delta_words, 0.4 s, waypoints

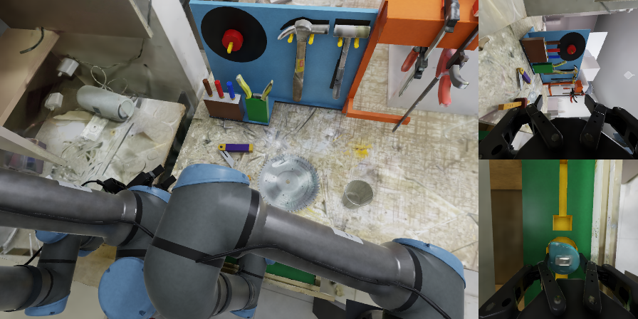R -106 1085 92, 17 98 -4, -21 0 -98, 62. L -300 689 271, 76 -1 65, 1 -100 -3, 88. Camera 1296, -13 91 39, 99 14 0

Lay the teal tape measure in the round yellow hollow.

R left 2 down 20 away 1 tipaway 0 close 41 L right 0 tipaway 0
